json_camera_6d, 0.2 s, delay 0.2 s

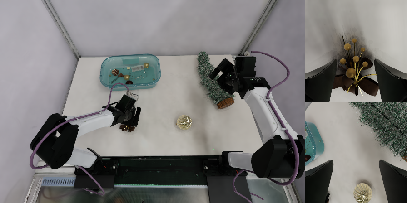R 310 -100 791, -3 -31 95, 80 56 20, 84. L -125 106 907, 15 5 99, 96 21 -16, 67. Camera 855, -3 -51 -86
{"right": {"position": [0.310, -0.100, 0.791], "rotation": [0.598, -0.768, -0.231, 0.801, 0.562, 0.204], "gripper": 0.084}, "left": {"position": [-0.125, 0.106, 0.907], "rotation": [0.221, -0.975, 0.019, 0.964, 0.215, -0.157], "gripper": 0.067}}

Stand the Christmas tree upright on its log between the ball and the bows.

{"right": {"position": [0.327, -0.103, 0.808], "rotation": [0.402, -0.896, -0.190, 0.913, 0.377, 0.153], "gripper": 0.084}, "left": {"position": [-0.126, 0.107, 0.905], "rotation": [0.221, -0.975, 0.029, 0.964, 0.214, -0.158], "gripper": 0.084}}
